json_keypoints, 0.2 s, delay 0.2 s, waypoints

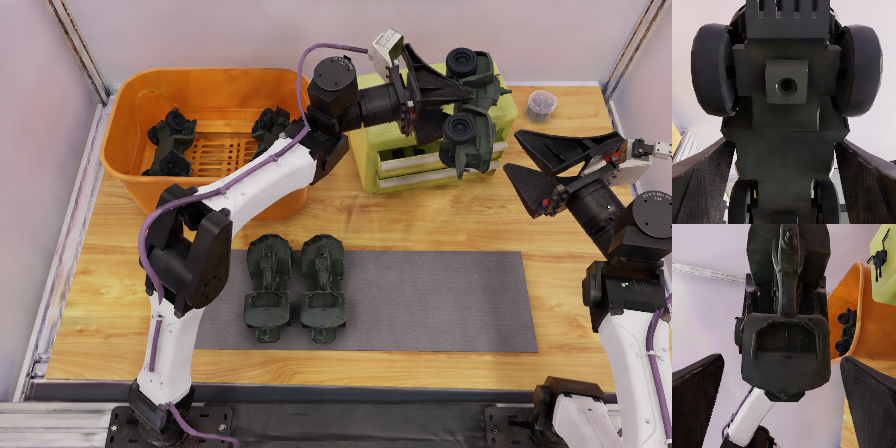R 300 -224 349, 88 46 10, 16 -9 -98, 84. L 385 -148 351, 20 -97 10, -13 8 99, 73. Camera -183 21 969, 51 2 -86, 1 -100 -1
{"right": {"points": [193.8, -278.7, 336.7, 291.4, -219.0, 399.9, 308.0, -228.2, 298.0]}, "left": {"points": [360.3, -31.4, 338.7, 378.3, -144.6, 397.1, 390.7, -151.9, 305.3]}}

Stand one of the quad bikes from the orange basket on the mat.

{"right": {"points": [194.0, -279.0, 337.8, 291.7, -218.6, 400.4, 307.8, -228.6, 297.6]}, "left": {"points": [359.9, -30.2, 345.1, 380.8, -145.0, 383.3, 388.8, -148.8, 331.9]}}
